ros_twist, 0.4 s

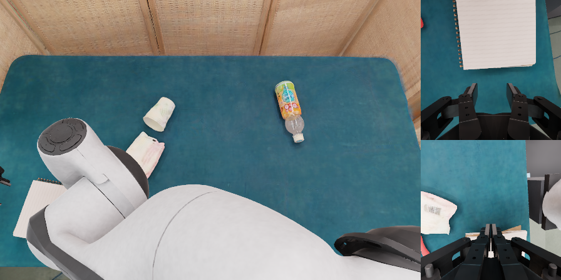R 251 234 158, -17 7 -98, -98 8 18, 2. L 263 520 149, -2 -7 -100, -99 16 1, 42. Camera 169 -10 868, 36 2 -93, 8 -100 1

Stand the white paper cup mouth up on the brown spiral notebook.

right_twist: {linear: {x: 0.034, y: -0.113, z: 0.045}, angular: {x: -0.02, y: -0.06, z: 0.02}}
right_gripper: {position: 0.000}
left_twist: {linear: {x: 0.062, y: -0.069, z: 0.003}, angular: {x: -0.01, y: 0.02, z: -0.38}}
left_gripper: {position: 0.060}
